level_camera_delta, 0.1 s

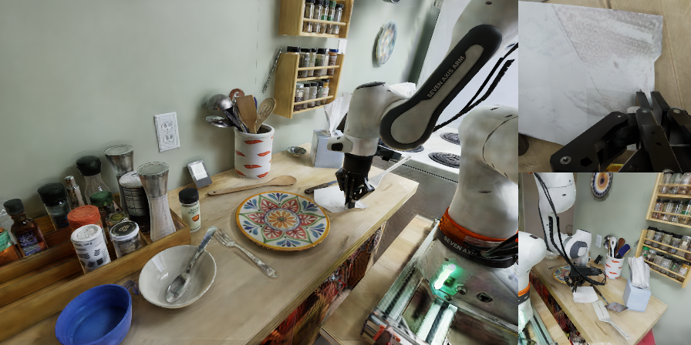R 298 428 638, 5 100 -4, 42 -6 -90, 10. Camera 462, 2 47 88, 100 -5 0

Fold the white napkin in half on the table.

R496471499484504495490
